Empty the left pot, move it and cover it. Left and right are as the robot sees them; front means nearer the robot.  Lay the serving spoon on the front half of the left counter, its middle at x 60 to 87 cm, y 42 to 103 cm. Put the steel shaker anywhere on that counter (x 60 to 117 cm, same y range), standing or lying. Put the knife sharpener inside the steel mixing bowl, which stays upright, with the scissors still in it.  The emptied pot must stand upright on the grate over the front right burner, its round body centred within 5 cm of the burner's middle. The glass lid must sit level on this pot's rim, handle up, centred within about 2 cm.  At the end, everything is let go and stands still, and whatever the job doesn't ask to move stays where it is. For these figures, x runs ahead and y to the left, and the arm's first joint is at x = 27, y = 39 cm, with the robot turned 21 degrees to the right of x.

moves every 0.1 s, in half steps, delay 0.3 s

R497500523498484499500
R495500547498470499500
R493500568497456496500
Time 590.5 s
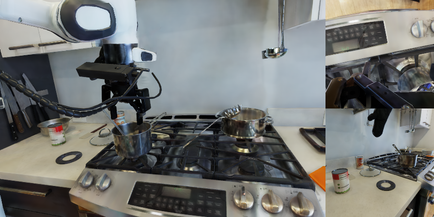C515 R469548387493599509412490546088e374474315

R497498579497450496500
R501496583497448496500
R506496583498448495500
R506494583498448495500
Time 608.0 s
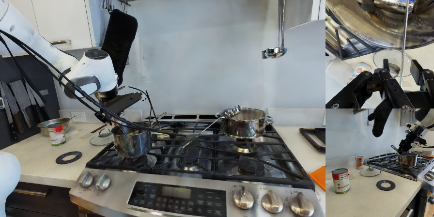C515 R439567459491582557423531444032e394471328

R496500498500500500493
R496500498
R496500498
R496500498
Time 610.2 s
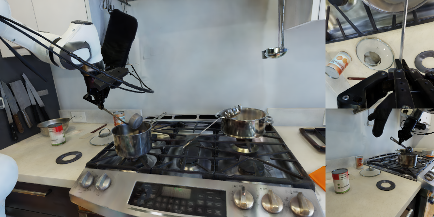C515 R426548456493593536446527420003e387471322

R430514506483500489497
R429518507487502491497
R427522508486504493497
R424526509487504494497
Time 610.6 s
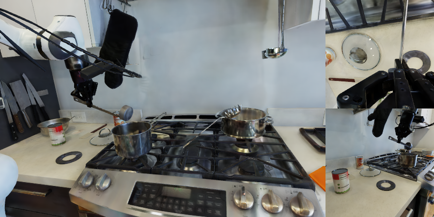C515 R415547456498596527453523415003e385471323

R423530511487504494497
R422530513488504492497
R422530513488504492497
R421528514488504492497
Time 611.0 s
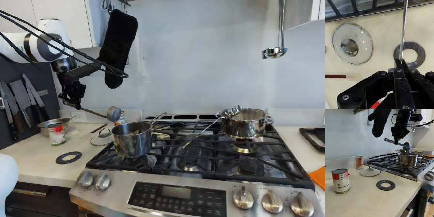C515 R402549457501597524454521414003e383471324

R422528517488504492497
R423526520488504492497
R422524522488504492497
R420522525488504492497
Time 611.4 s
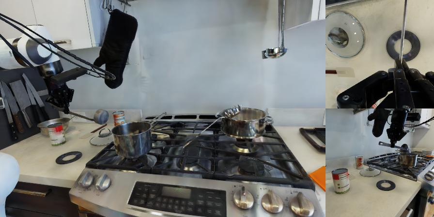C515 R388553458504598520455520413003e382471326

R420522525487504494497
R418522526486504493497
R418522526486506493497
R417522528486506493497
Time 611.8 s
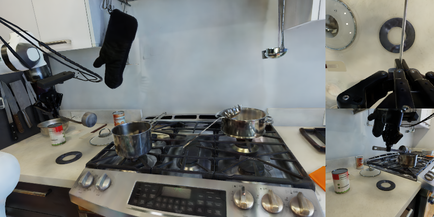C515 R373557459508598517456519412003e381470331

R417522528488504492497
R417522528488504492497
R415522527488504492497
R414522529486504493497
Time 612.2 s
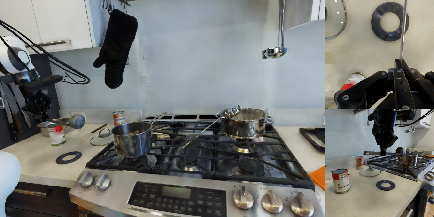C515 R361560460510599514456517412003e380470337

R414524529486504493497
R415526531487506494497
R417532532487506494497
R417538532487506494497
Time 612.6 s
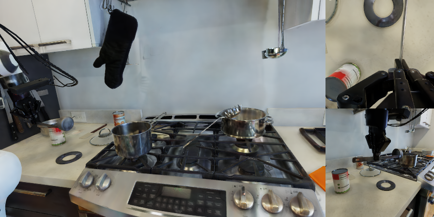C515 R345563462514598510457515411003e379470346

R420546531487504494497
R422552531487504494497
R428562529487506494497
R434568530489506495497
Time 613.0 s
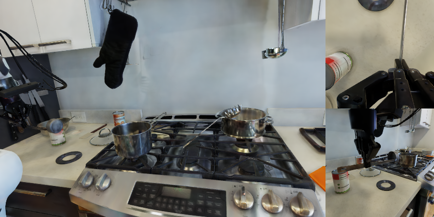C515 R332568463517598507458514410003e378472357

R441576529489506495497
R447582530491506496497
R457588528491506496497
R462594528493506496497
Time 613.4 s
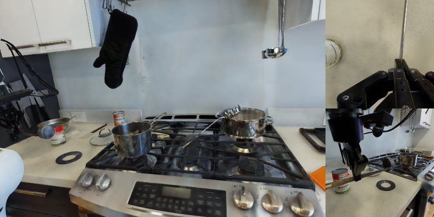C515 R321577465519598504458512410003e376476369

R471592528495504497497
R477586529
R484574528
R492552525
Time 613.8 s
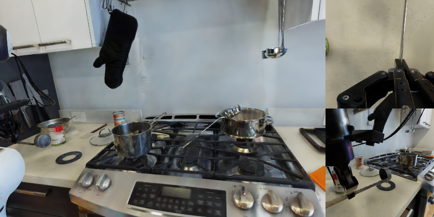C515 R315589466521598501458510410003e374481378

R496542525501506498497
R497536523501506498497
R500536522
R499536520
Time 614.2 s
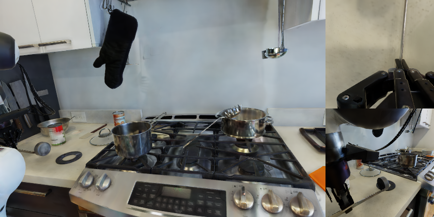C515 R313597467520598500458509410003e373484384

R501536521
R501534521
R502534519
R502532519
